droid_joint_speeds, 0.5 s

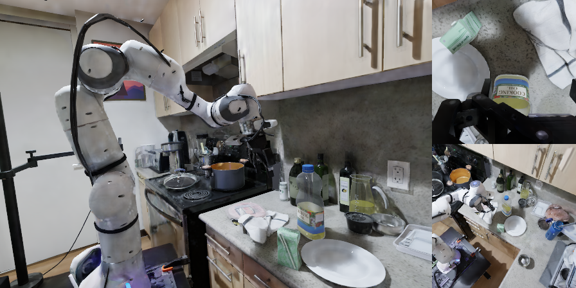R joints -4 -15 2 -134 -9 129 10, 506 -41 255, 16 -13 -98, 17 98 -10, 88. Camera 30 -665 465, 41 91 -10, 91 -42 -7

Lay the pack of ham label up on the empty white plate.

[0.16, 0.48, 0.20, 0.28, 0.01, 0.09, 0.39, 0.00]
